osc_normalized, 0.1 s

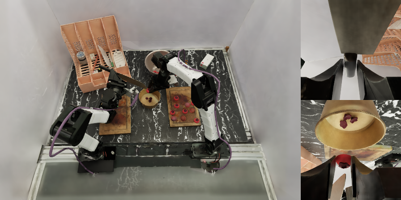R 341 3 109, -9 26 -96, -97 -25 2, 27. L 381 208 225, 99 -16 4, 9 30 -95, 22. Camera -203 23 971, 48 -1 -88, -4 -100 -1

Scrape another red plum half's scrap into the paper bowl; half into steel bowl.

[-0.011, 0.015, 0.009, 0.026, 0.017, 0.007, 0.45, 0.000, 0.000, 0.000, 0.000, 0.000, 0.000, 1.00]
